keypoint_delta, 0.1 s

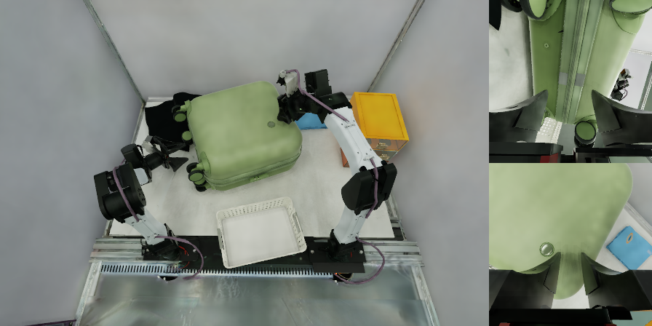R 119 689 597, -60 61 52, 67 2 74, 35. L -274 829 528, 71 19 68, 8 -98 18, 80. Camera 956, -3 87 49, 100 3 0

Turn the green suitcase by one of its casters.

R474470465515518499527517500 L491505538500496496498488510
